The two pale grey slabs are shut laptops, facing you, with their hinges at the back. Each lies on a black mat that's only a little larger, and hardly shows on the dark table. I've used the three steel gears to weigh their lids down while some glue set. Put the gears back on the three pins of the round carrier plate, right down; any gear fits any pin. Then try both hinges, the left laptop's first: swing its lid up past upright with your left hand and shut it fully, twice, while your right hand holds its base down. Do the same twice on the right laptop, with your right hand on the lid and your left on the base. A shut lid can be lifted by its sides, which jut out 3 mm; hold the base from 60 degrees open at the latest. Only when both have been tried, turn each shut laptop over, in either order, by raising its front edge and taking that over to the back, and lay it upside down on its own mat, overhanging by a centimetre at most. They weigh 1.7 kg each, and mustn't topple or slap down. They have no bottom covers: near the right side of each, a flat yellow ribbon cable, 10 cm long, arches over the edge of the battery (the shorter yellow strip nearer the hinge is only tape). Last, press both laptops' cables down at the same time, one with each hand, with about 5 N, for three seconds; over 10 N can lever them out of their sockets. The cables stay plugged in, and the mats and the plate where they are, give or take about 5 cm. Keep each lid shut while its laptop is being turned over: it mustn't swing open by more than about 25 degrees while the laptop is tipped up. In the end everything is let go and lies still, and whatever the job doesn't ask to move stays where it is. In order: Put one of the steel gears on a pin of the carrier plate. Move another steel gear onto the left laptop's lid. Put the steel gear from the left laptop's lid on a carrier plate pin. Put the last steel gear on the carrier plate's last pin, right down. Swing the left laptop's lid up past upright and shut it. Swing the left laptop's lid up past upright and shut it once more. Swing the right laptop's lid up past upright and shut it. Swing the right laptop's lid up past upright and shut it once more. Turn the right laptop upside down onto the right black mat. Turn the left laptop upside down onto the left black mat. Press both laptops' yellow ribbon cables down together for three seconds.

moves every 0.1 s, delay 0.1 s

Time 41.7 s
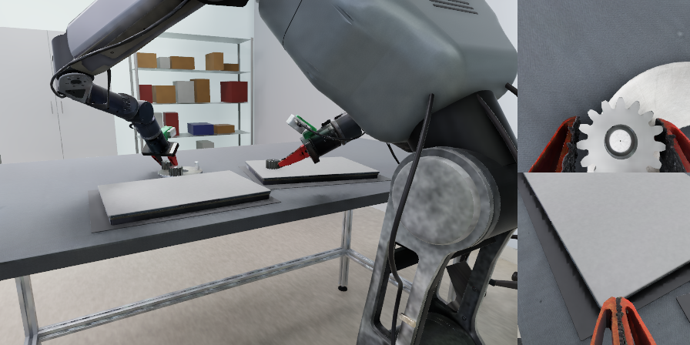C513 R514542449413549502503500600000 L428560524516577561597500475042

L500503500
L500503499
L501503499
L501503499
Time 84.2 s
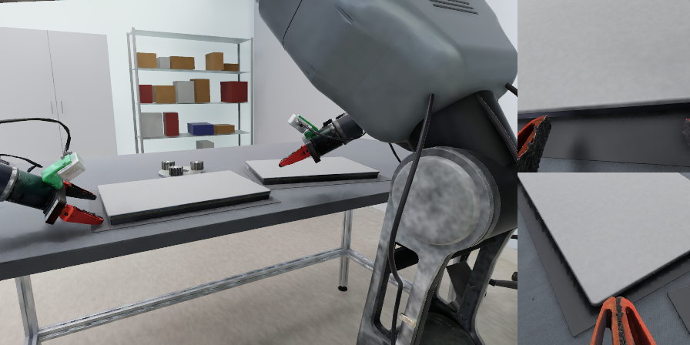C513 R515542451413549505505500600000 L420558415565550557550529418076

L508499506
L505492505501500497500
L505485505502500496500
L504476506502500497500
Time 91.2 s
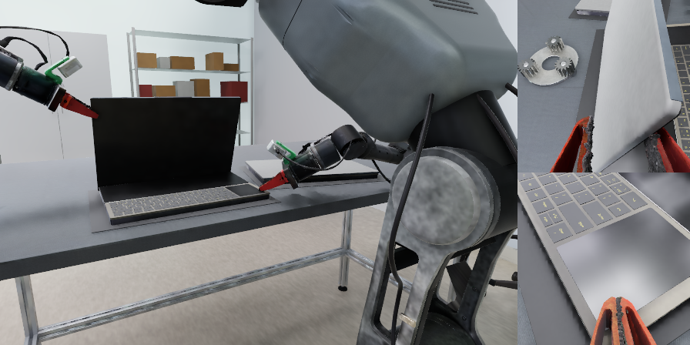C513 R503557450413549504505501600000 L409513446570550552553513416027

R508513504500502495500 L492504515498500501500
R508513504500502495500 L491506515
R508513504500502496500 L490506517498500501500
R508513504500501496500 L490507517497499501500
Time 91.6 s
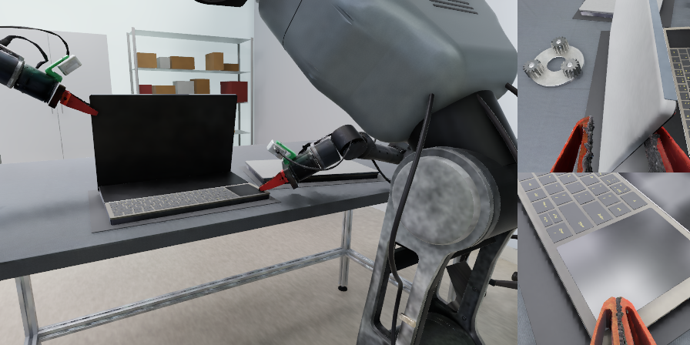C513 R503557450413549504505501600000 L407512450571550550552511415027

R508513504501501495500 L489508517497499501500
R508513504501501495500 L489508517497500502500
R508513504500502496500 L489509517497499502500
R508513504500502496500 L491509513498499502500
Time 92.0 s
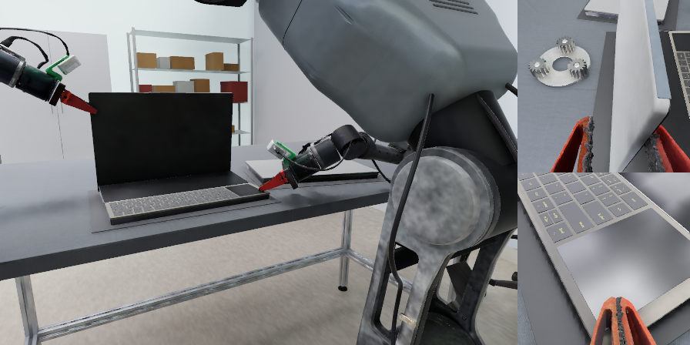C513 R503557450413549504504500600000 L404511456572549549553507415027

R508513504500502496500 L491510512497499502493
R508513504500502495500 L490512513497500501493
R508513504500501495500 L489512516497499502500
R508513504500501496500 L489513516497499502500
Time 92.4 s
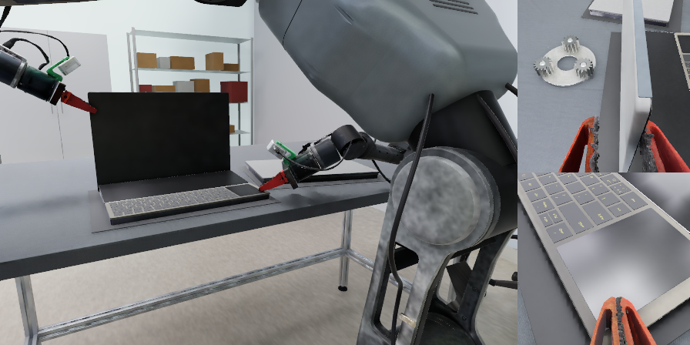C513 R503557450413549504504500600000 L401511461573549548553504415021

R508513504500502496500 L489514514497500502500
R508513504500502496500 L489514514496500502500
R508513504500501495500 L489515514496500502500
R508513504501501495500 L491514509497500502500
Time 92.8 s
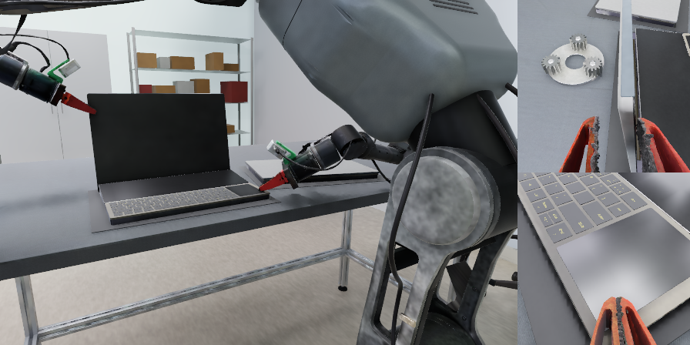C513 R503557450413549504505501600000 L398512466574550546553501415021

R508513504500502496500 L493513506498499503500
R508513504500502496500 L494513503498499503500
R508513504500502496500 L498511497498500502500
R508513504501501495500 L503510491
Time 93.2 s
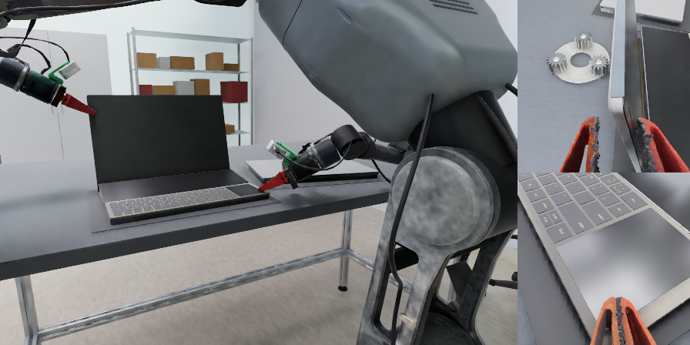C513 R503557450413549504505501600000 L397513469573550546553500415021

R508513504501501496500 L505508485
R508513504500502496500 L506507481498501502500
R508513504500502495500 L504508478498501502500
R508513504500502496500 L505508477497502502500
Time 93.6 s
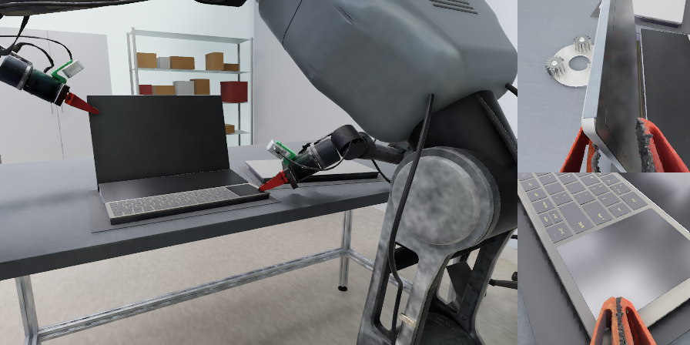C513 R503557450413549504504500600000 L399513468573550547554502416020

R508513504500502496500 L508507474496503501500
R508513504500501496500 L508507475497503501500
R508513504500501495500 L508509475498503501505
R508513504500501495500 L508511475498502501505
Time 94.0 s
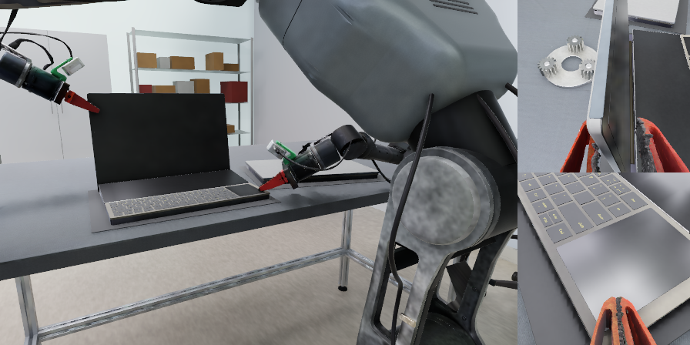C513 R503557450413549504505501600000 L402511463573550547553503415021

R508513504500502496500 L508512474498502502500
R508513504500502496500 L509513473498502502500
R508513504501502496500 L509514473498503502500
R508513504501501495500 L509514472498503502500
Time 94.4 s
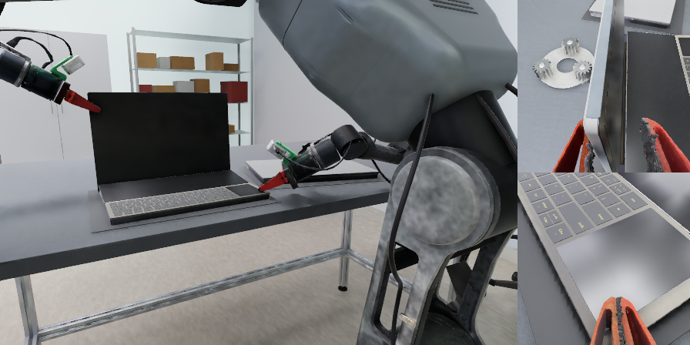C513 R503557450413549504505501600000 L405511459572549549554505416026

R508513504500501495500 L509515472498502502500
R508513504500502495500 L509516472497502503500
R508513504500502496500 L509517473497503503511
R508513504500502496500 L508517473497503502511
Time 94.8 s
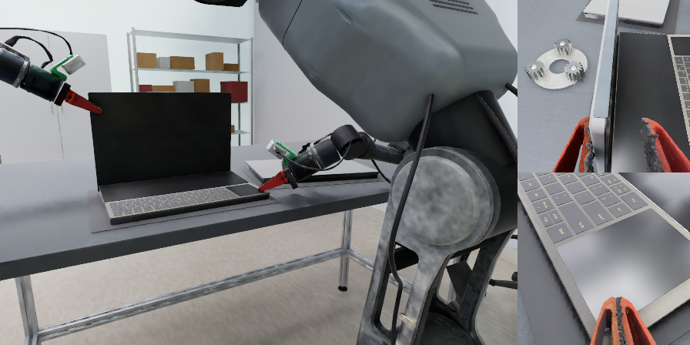C513 R503557450413549504504500600000 L408511453571549550554507416028

R508513504500502496500 L508518473497502502506
R508513504500501496500 L508518473496502502500
R508513504500501495500 L508518473496502502500
R508513504500501495500 L508518473497502503500
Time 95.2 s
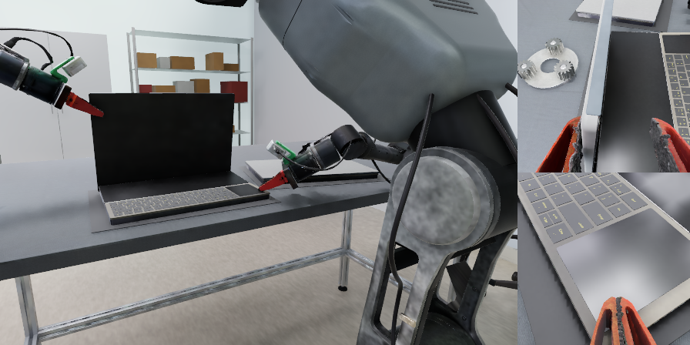C513 R503557450413549504504501600000 L411512448571549551554508416037

R508513504500502496500 L508517473497502503500
R508513504500502496500 L507516474497503502500
R508513504501502496500 L507517475497503502514
R508513504501501495500 L507518475497502502514
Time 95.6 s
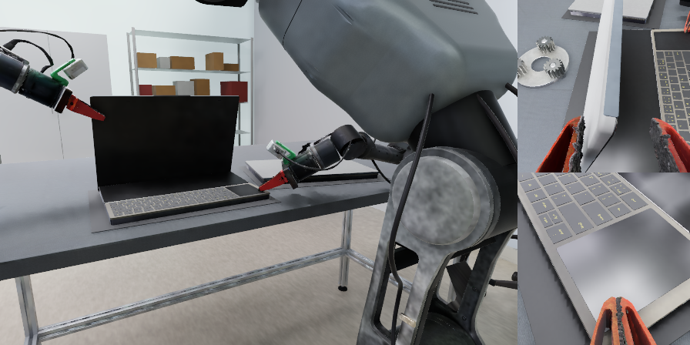C513 R503557450413549504504501600000 L413514443571549551553509416040

R508513504500501495500 L507519474497502502507
R508513504500502496500 L507520474496502502500
R508513504500502496500 L506520475496501503500
R509513504500502495500 L506519475497501503500
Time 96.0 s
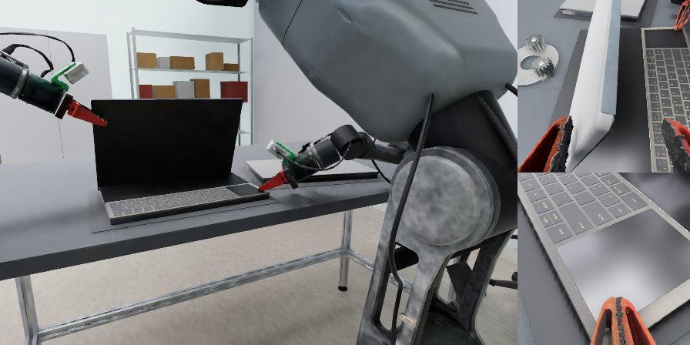C513 R503557450413549504504500600000 L416517438571549551554510416051

R509513504500502495500 L506518475497502503500
R508513504500502496500 L506518475497502502500
R507510503500501496500 L506518477498502502513
R506508503500501497500 L506519477497501502513
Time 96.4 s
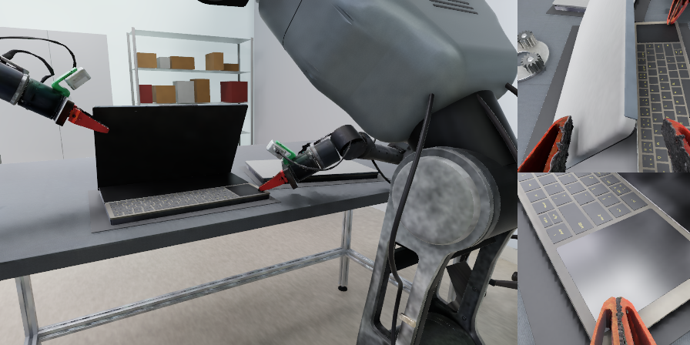C513 R503557450413549504504500600000 L419519433571549551553511416053

R505505502 L505520478497501503508
R504503501500501499500 L505520478497502503500
R502501501 L505520478497502502500
R501499500500500500500 L505519478498501502500
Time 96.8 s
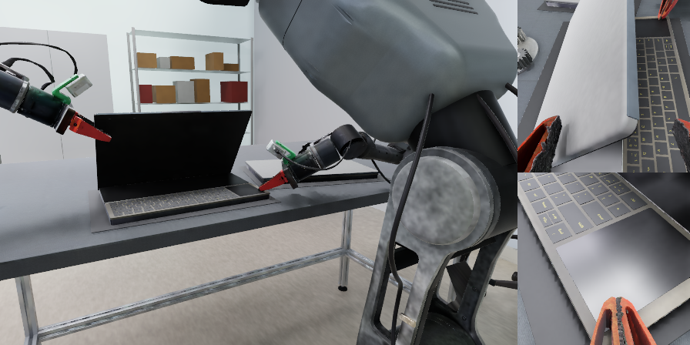C513 R503557450413549504505500600000 L421523429571549551553511416064

R500497500500499501500 L506519478498501502500
R499494499 L506518478497501502500
R504494499 L505519479497501502512
R509495499 L505519480498501502512
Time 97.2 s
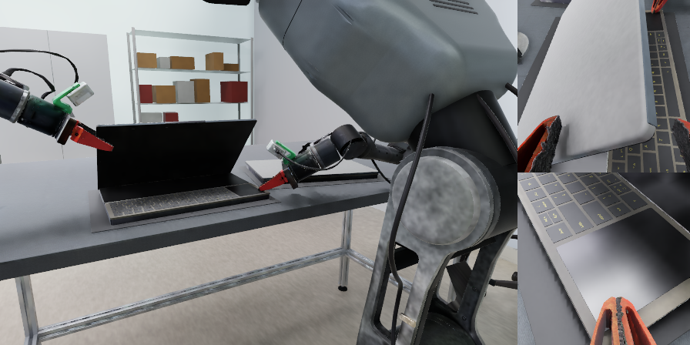C513 R503557450413550504504500600000 L424527424570549551553512416066

R512495501 L504520481498501502507
R513495499 L505520481497502502500
R513494499 L505520481497502502500
R513494498 L505520481498501503500
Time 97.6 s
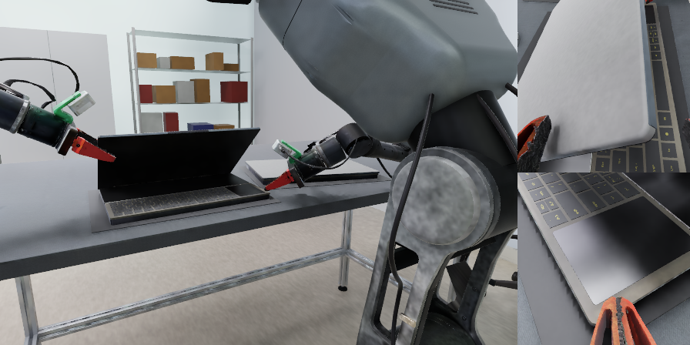C513 R507557451414551504505500600000 L426531421570549551553512416076

R512493499 L505520481498501502500
R512493499 L505519481498501502500
R509494498 L505520482498502501500
R505496498 L505521483497502501500
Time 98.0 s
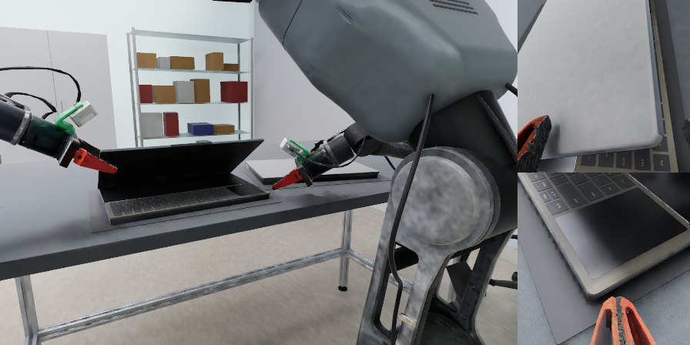C513 R512556451414551504505500600000 L427536417569550553554513417076

R503496498 L504521484497502501500
R502495498 L504521484498502501500
R502495497 L504521484498502501500
R502495497 L504522484498502501500
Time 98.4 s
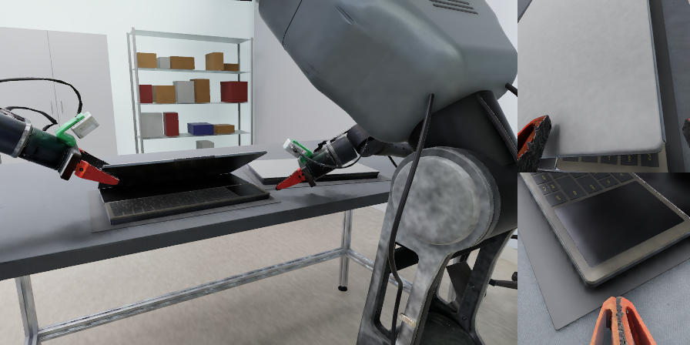C513 R514557451414551505505499600000 L429541415569550552554513417076

R502495497 L504521484498502502500
R502495497 L504520485497502502500
R501495497 L503519486497502501500
R499494497 L502521487498502501500
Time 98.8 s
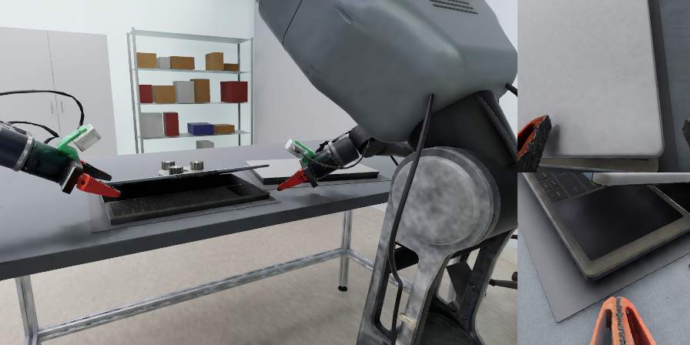C513 R515557451414551505505499600000 L430546412569550552553513416076

R499494498 L502522487498502502500
R499494498 L502522487498502502500
R499494498 L502521487498502502500
R499496498 L502522487498502501500
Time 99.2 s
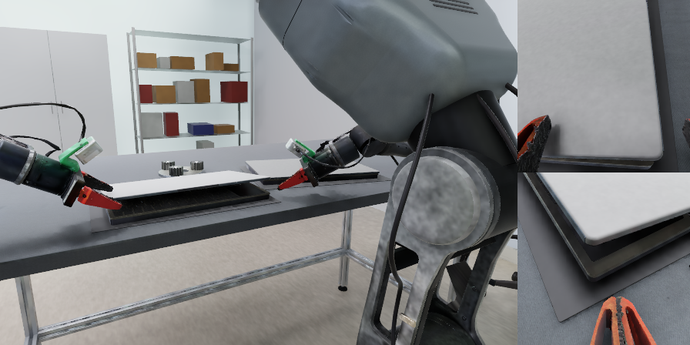C513 R515556451414550504505500600000 L431552411569551552553513416076

R499498499 L502522487498502501500
L502519487498502501500
L500517487497501503500
L497517486496501505500
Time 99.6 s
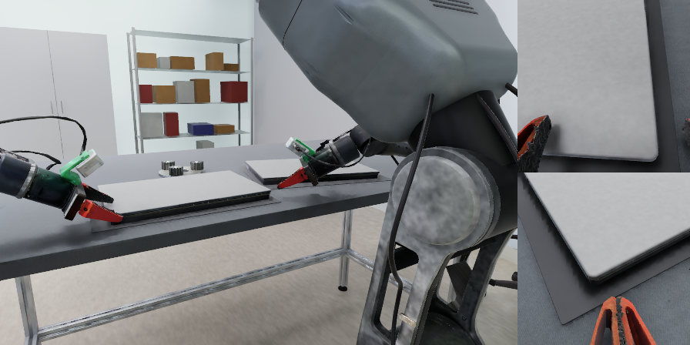C513 R515556451413550504504500600000 L431557410569551552553513416076

L496518486495501505500
L495519486495501506500
L495520486495501506500
L495520485495501506500
R502483501500499504540 L495509485496501507500
R504467503500497507540 L495497486498501507500
R512460509502494507540 L499487490499500506500
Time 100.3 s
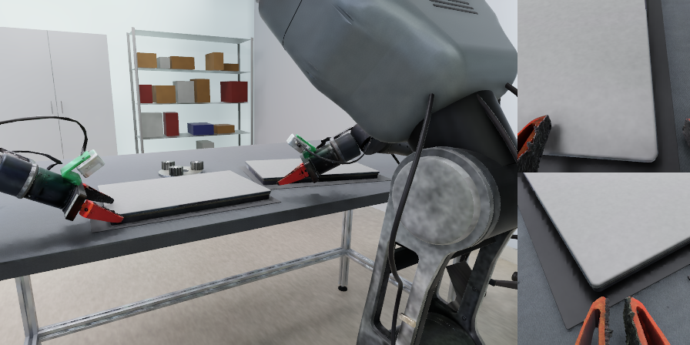C513 R515551450411546502503501600021 L431557410567552552554513417076

R519461517505492506540 L505477496501500503500
R523461522508492505532 L511473501503500501500
R524462524509493504517 L511473503503499501500
R523461523510493504505 L511473504503499502460
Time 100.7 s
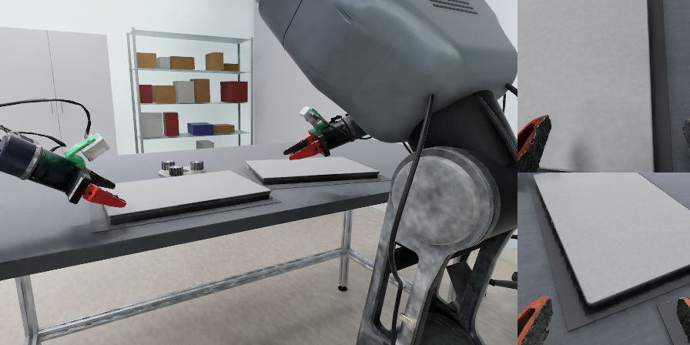C513 R521535454407537494492496600073 L433548412564553555556517419076

R523461522511493504500 L512473504503499502460
R515478517507497502500 L507485499502500502460
R507494511504500500500 L502497494500501502460
R502501504 L499503493499502502469
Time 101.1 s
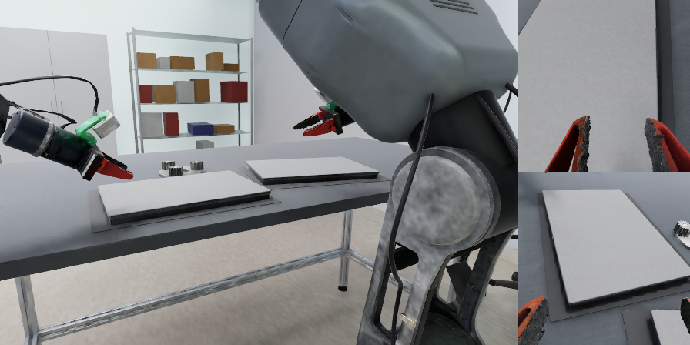C513 R527523459406534491485486598076 L436539415562551559558520421022

R500501502 L500504494499502501487
L501504494
L501504493
L500503494
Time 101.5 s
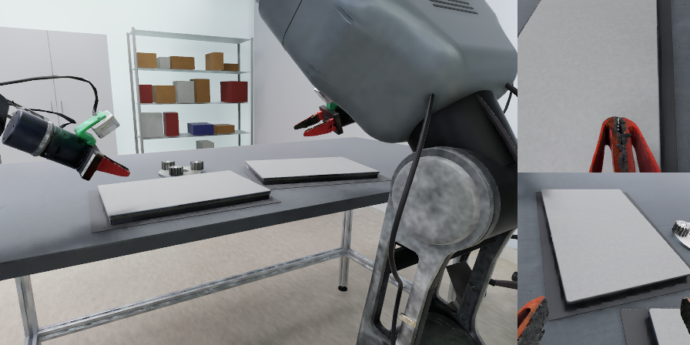C513 R527523460406533491485486598076 L436539415562551559558521421000

L500502496
L501501498
hold
hold
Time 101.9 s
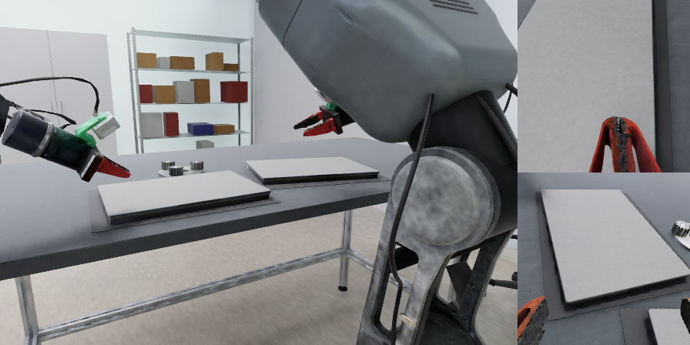C513 R527522460406533491485485598076 L437540414563551558557521420000

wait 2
R502503500500499499500
R506510501501498498500
R511520504502496496500
R519532508502495493500
R527539513502494491500
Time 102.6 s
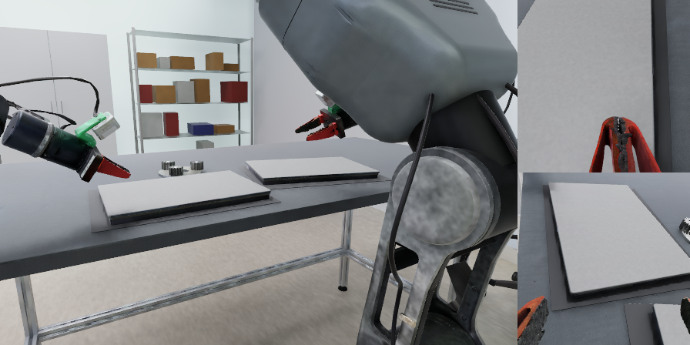C513 R530527460408536486480485597076 L437540414563551558557521420000

R536542518503494490500
R543542525502495490500
R551540531501497491500
R556535539502500492500
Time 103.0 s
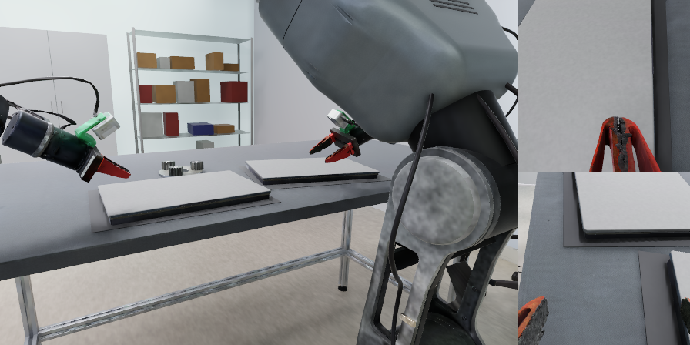C513 R542541465413545478468486594076 L437540414563551558557521420000

R561528544502502493500
R565520547503503494500
R567512551504505496500
R565502554505508498500
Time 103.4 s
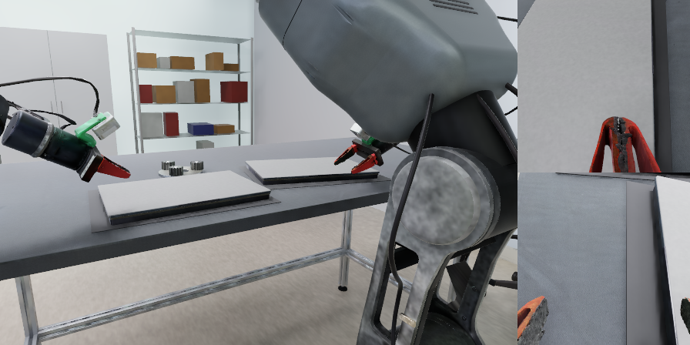C513 R563550480416549479468485593076 L437540414563552558557521420000

R563495554505510498500
R559490550507509499500
R553486545508508499500
R545485538507507499500
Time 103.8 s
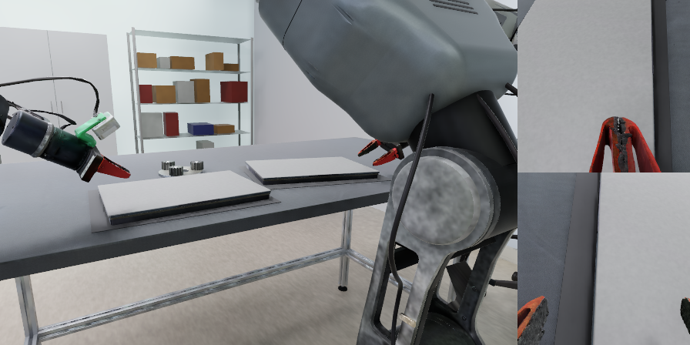C513 R584547499413549491478478595076 L437540414563552558557521420000

R534486528506505500500
R522491518504504500500
R511496508
R505499502
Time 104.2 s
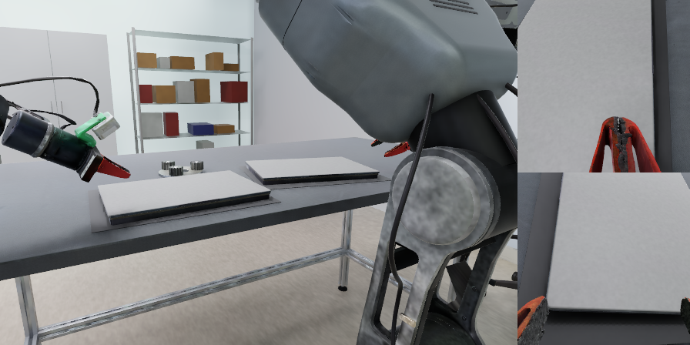C513 R595543509413549500484471594076 L437540414563552558557521420000

R502500500
R502500500
R502501500
R502501500
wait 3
L501501504
L504503515501498500500
L510506530503496499500
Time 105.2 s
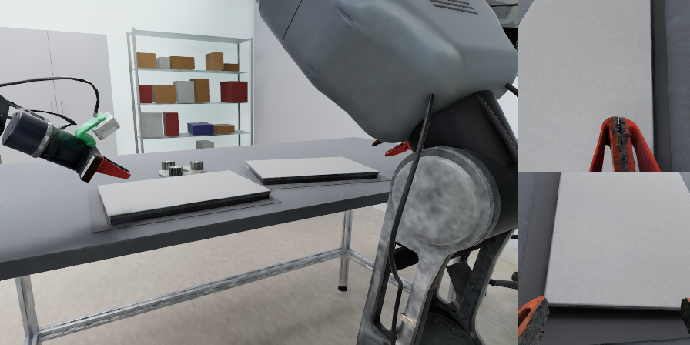C513 R595542509413549501484471595076 L436541414562552558557521420000

L518508547504494497500
L527508559505494495500
L535507567504494494500
L542506570503494493500
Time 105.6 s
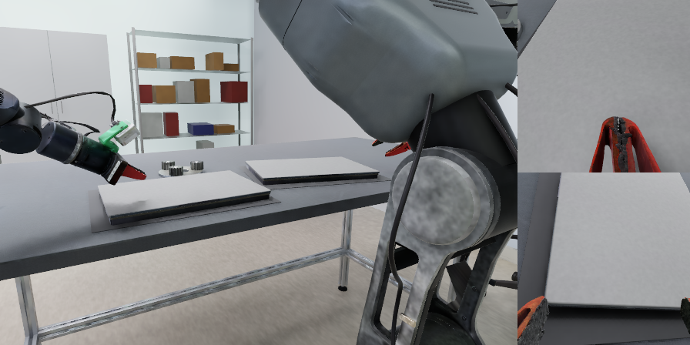C513 R595542509413549501484471595076 L441545431557549566565522427000

L550502571502494492500
L557500568500496492500
L563496561497498492500
L567493554496500492500
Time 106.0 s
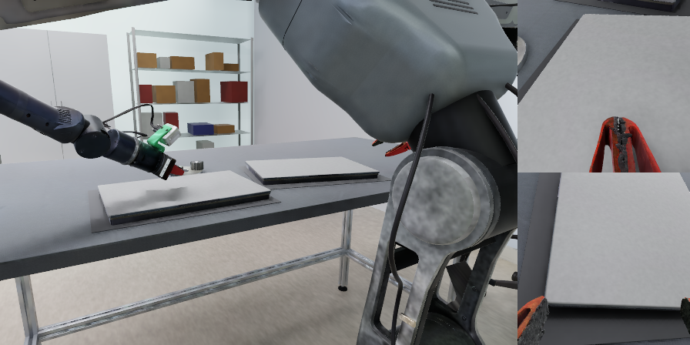C513 R595542509413549501484471595076 L457548457553546571573517434000

L569490545495502493500
L568489535494504494500
L565487526494506496500
L558488517495506498500
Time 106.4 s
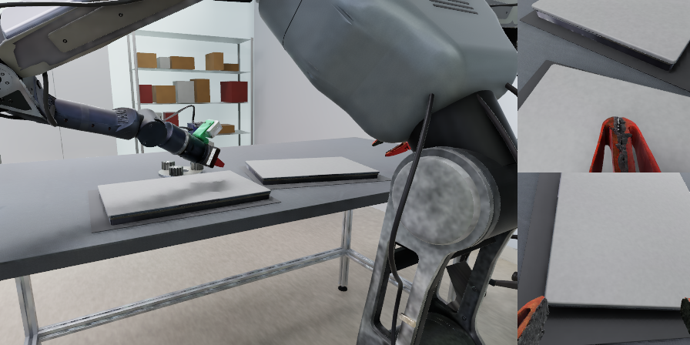C513 R595542509413549501484471595076 L480547472557549566574505433000

L549488511496506498500
L538489506497505498500
L524492503498504499500
L512495501
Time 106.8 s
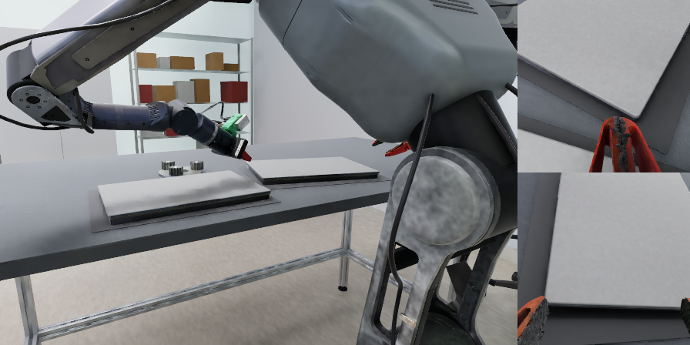C513 R595542509413549501484471595076 L496544477562552559569500428000

L504497501
L502497500
L501498500
L501498500
L501498500
L501498500
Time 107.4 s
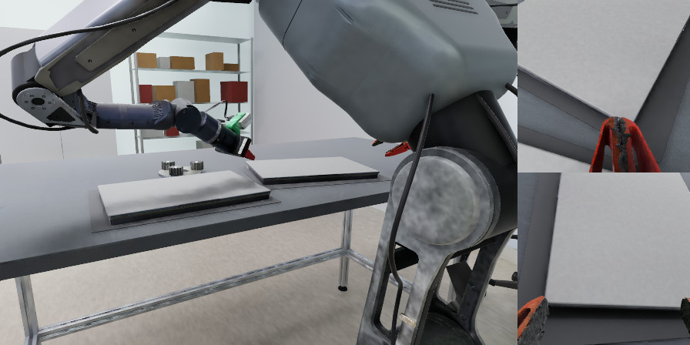C513 R595542509413549501484471595076 L497544477562552558568500427000

hold
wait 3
R500505503
R499510506
R498513507
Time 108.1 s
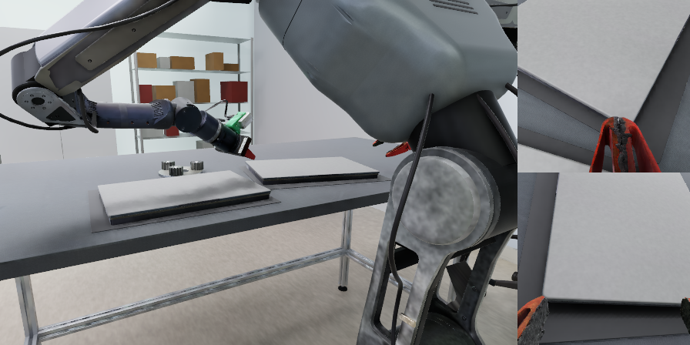C513 R596543510413550501485471594076 L497543477563552558568500427000

R494514506
R494514507
R494514507
R494513507
